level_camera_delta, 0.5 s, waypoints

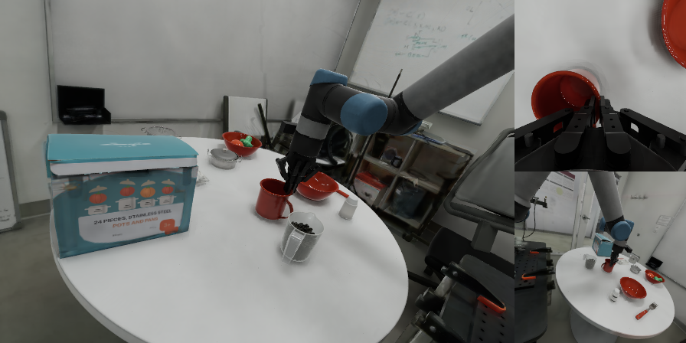R 172 315 631, -2 100 -1, 95 2 31, 5. Camera 402, 11 42 90, 97 -25 0

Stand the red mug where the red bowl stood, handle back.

R501502501500500500495
